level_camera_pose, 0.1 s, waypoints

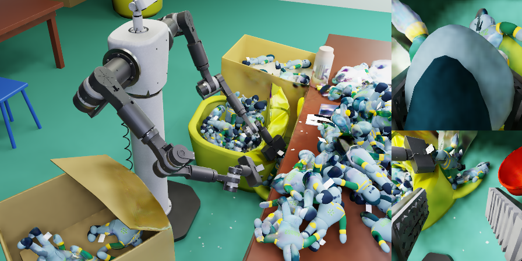R 304 1277 1505, 49 59 64, 37 53 -76, 46. L 506 1476 1844, 55 83 -11, -72 40 -57, 45. Camera 1767, 0 56 83, 100 0 0
R576819626549559564537553424046 L626869711555583489428540443045

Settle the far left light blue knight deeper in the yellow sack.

R576819626548559565537554424045 L625871711554583489428540443000
